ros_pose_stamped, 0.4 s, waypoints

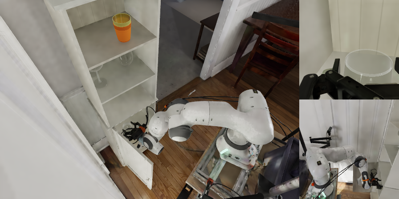R 660 186 98, 99 -2 -16, -3 -100 -1, 88. Camera 99 598 1385, 37 -46 -81, -78 -63 0
pose: {position: {x: 0.6598, y: 0.1858, z: 0.0983}, orientation: {x: 0.762, y: -0.013, z: 0.648, w: 0.005}}
gripper: {position: 0.0875}

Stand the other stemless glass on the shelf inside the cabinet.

pose: {position: {x: 0.5162, y: 0.1698, z: 0.1795}, orientation: {x: 0.768, y: -0.033, z: 0.639, w: 0.025}}
gripper: {position: 0.0876}
